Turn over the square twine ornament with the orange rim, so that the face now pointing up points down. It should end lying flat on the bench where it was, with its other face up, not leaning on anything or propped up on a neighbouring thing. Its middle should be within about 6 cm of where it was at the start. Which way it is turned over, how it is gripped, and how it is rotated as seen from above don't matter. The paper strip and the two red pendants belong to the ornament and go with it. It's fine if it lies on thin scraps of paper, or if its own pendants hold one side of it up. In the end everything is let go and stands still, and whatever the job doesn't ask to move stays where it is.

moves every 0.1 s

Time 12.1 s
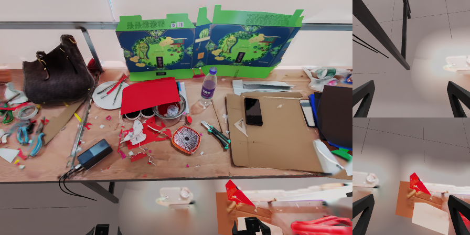C557 R578716263511565576597477505089e573663145 L437717256486566574598518503090e453664139

R496496499501496497479 L504495500500501499460 B500500501
R492490499503492495479 L508492500500502498460
R483482497506483489490 L515482500499504495460
R478477495508476485500 L522477499498506493460
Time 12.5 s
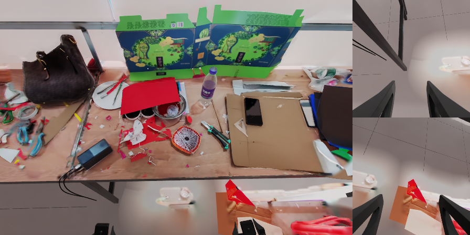C557 R572710262504559581593467519067e578662141 L440711257490566574599515500030e452664139

R471471492509469480500 L530467501499509492469
R469467490511466477500 L534464501499510491486
R464462490513462475500 L536457502499510490500
R463461489513459473500 L537454502499511489500
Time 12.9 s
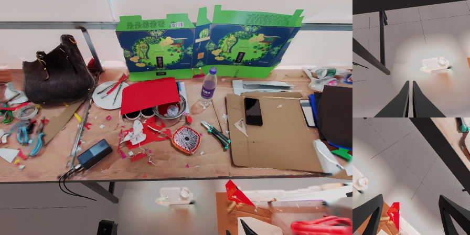C557 R558698257477547585559437550067e594653137 L453695258509567574599501487004e449662140

R462458489513458472500 L539452503499511489500
R462453492515459472500 L538452503499511489500
R463456493514461474500 L537454502500511490500
R464461492512463476500 L535456502500510490500
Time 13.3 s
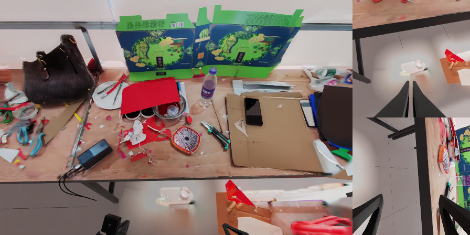C557 R542681252446544572499415552067e606638141 L467677260529565570595488472004e448659146

R470465493511468479500 L531463502499508491500
R474469495510473482500 L528466502499507492500
R483481496507482487500 L521476500500506494500
R489488498504488491500 L514483500500504496500
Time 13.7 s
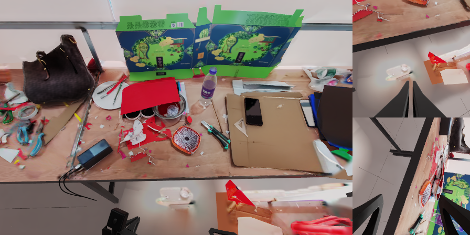C557 R533670250434548558466413535067e608630148 L476666261540562567591480464004e449656152

R494495499502494495500 L507493499
R497498500501498498500 L505498499
R498499499 L503499499
R497499499 L503500498
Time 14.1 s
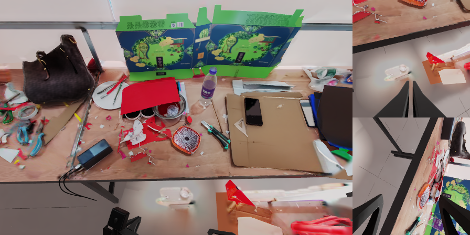C557 R533670250434550556462413533067e608629148 L477664261541562567591479464004e449656153

R498500500 L503500498
R498500500 L503500498
R498499499 L502500499
R498499499
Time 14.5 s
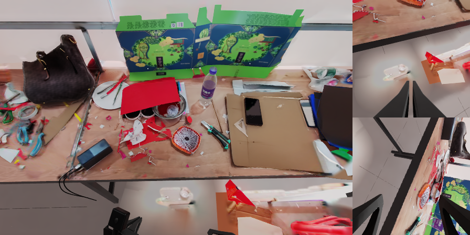C557 R533670249434550556462413533067e608629149 L478665261542562566590478463004e449656153

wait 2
B505499500
B510498500
B514497500
B517496500
B518495500
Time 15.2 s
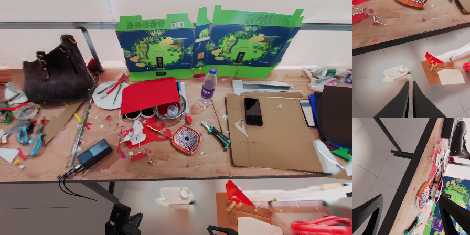C557 R533670253434550556462413533067e609629152 L478665264542562566590478463004e450656156

B519495500
B519495500
B519495500
B519495500
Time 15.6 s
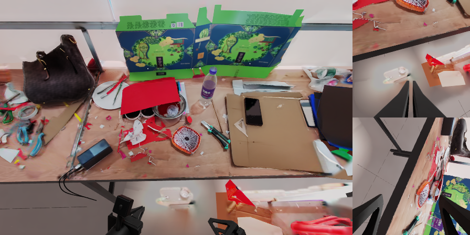C557 R534670257434550556462413533067e609629157 L479664269542562566590478463004e451656161

B519496500
B519496500
B519496500
B518495500
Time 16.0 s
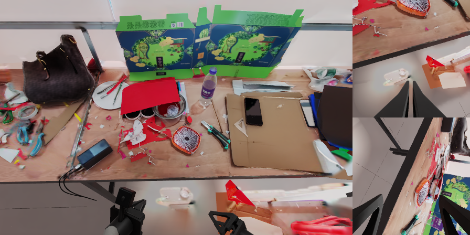C557 R535670262434550556462413533067e610629161 L480664274542562566590478463004e452656166

B518495500
B518495500
B519495500
B519496500
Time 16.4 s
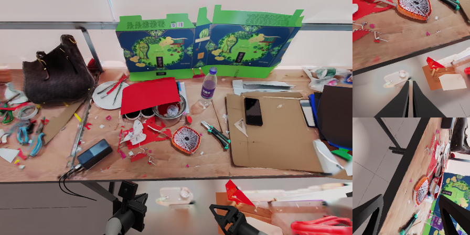C557 R536670267434550556462413533067e611629166 L481664279542562566590478463004e453656170

B519496500
B519496500
B519495500
B518495500
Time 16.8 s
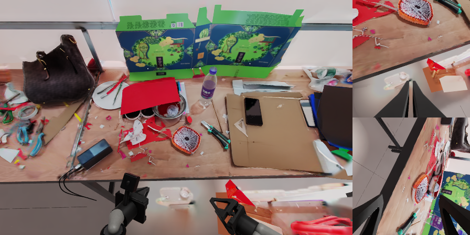C557 R537670272434550556462413533067e612629171 L482664283542562566590478463004e453656175

B518495500
B518495501
B519496500
B519496500
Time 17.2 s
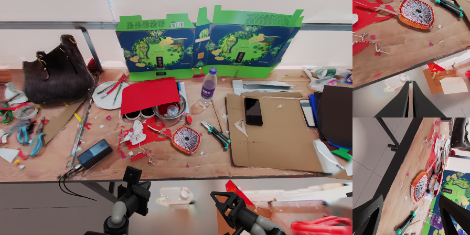C557 R537670277434550556462413533067e613629176 L483664288542562566590478463004e454656180

B519496500
B519495500
B519495500
B519495500
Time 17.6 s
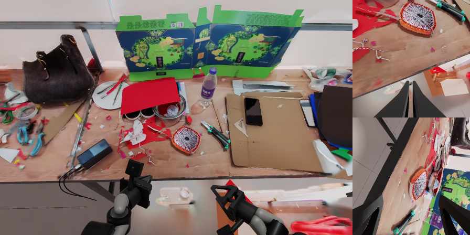C557 R538670282434550556462413533067e614629181 L483664293542562566590478463004e455656185

B519495500
B518495500
B518496500
B518496500
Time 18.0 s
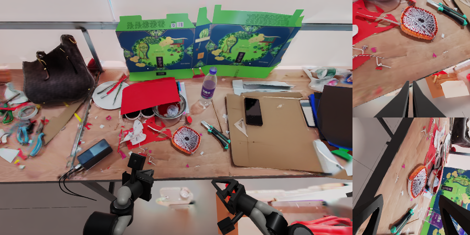C557 R539670287434550556462413533067e615629186 L484664298542562566590478463004e456656190

B519496500
B519495500
B519495500
B519495500
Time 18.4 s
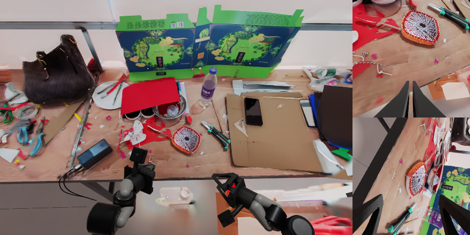C557 R540670292434550556462413533067e616629191 L485664303542562566590478463004e457656195

B519495500
B519496500
B518496500
B518496500
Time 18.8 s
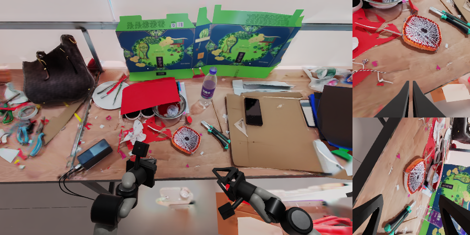C557 R541670297434550556462413533067e617629196 L486664308542562566590478463004e458656200

B518495500
B519495500
B519495500
B519495500
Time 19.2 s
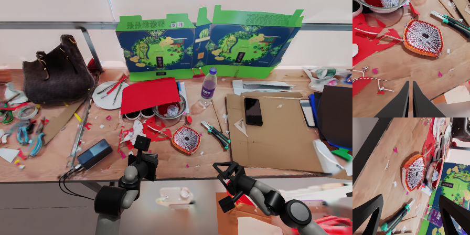C557 R542670301434550556462413533067e618629200 L487664313542562566590478463004e459656205

B519496500
B519496500
B519496500
B518495500
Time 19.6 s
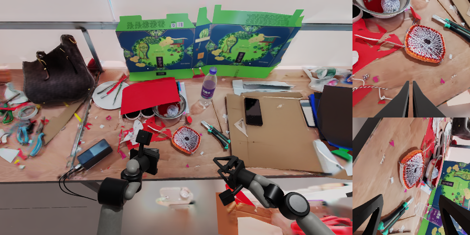C557 R543670306434550556462413533067e618629205 L488664318542562566590478463004e460656210

B518495500
B518495500
B519495500
B519496500
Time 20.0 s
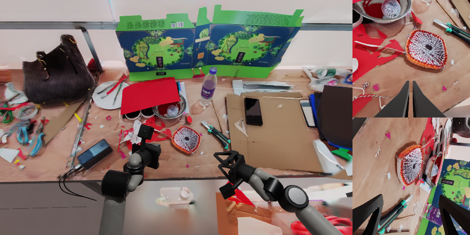C557 R544670311434550556462413533067e619629210 L489664322542562566590478463004e461656214

B519496500
B519496500
B518495500
B518495500
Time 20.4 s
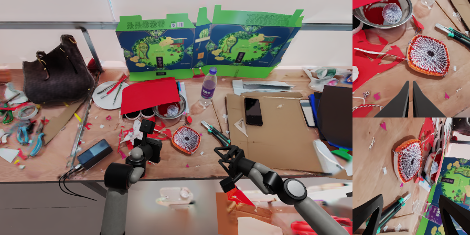C557 R544670316434550556462413533067e620629215 L490664327542562566590478463004e461656219

B518495500
B519495500
B519495500
B519495500
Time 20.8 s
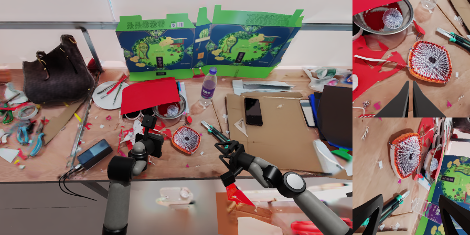C557 R546670321434550556462413533067e621629220 L491664332542562566590478463004e462656224

B519496500
B519496500
B519496500
B514497500
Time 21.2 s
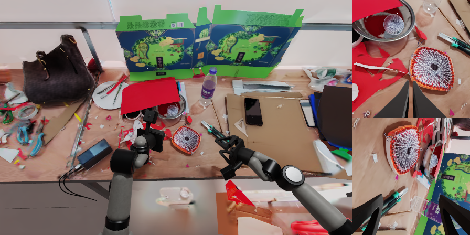C557 R546670326434550556462413533067e622629225 L491664337542562566590478463004e463656229

B509497500
hold
hold
hold
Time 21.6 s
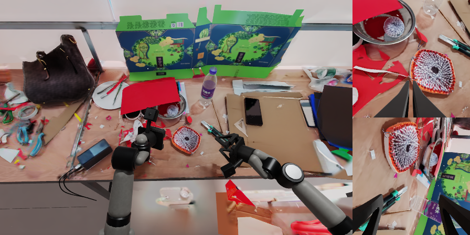C557 R547670327434550556462413533067e622630227 L492664339542562566590478463004e464656231

hold
R492504504 L518511505
R484509507501499501500 L535523510
R477515509501499502500 L545535515500501499500
R475519509501500503500 L540538518
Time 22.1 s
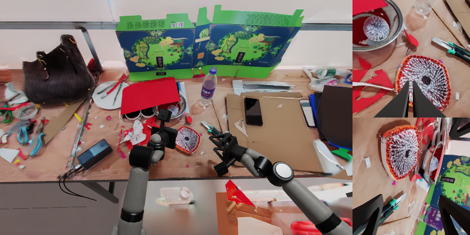C557 R540675330433549556462413531067e617635229 L505674344543561566590477462004e470656233

R476517508502500504500 L526536518
R479515507502500504500 L518529517500501500500
R486515505 L504519517
R488515502501499502500 L499515515
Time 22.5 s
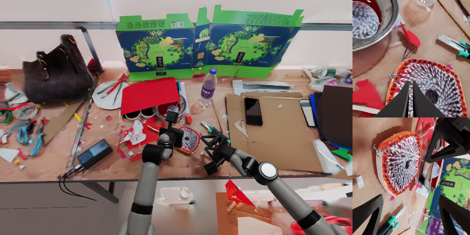C557 R533680333431545557465411529067e610641232 L510686350544561566590477462004e475655236

R491511501 L498511511
R494510500 L496508508
R496506500 L497503505
R498504499 L497501504
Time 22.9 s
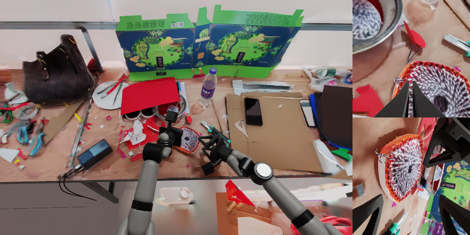C557 R531683333431544557466410528067e608642233 L509688352544561566589477462004e475654238

R499502498 L498500502
R499501498 L498500502
R499501498 L498500502
R500502499 L498500502
R500502499
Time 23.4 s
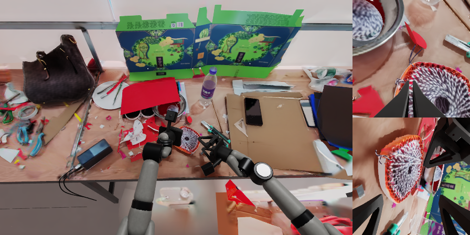C557 R531683333431544557466410528067e608642233 L509688353544561566590477462004e475654238

hold
hold
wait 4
L497505502
L495509505
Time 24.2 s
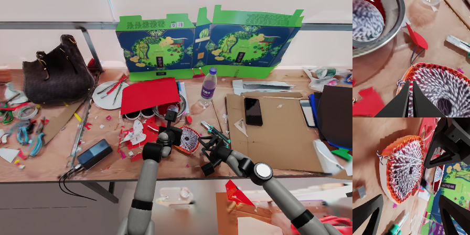C557 R531683333431544557466410528067e608643233 L508689354544561566589477462004e475653238

L495510504
L498509501
L497511497
L496514494
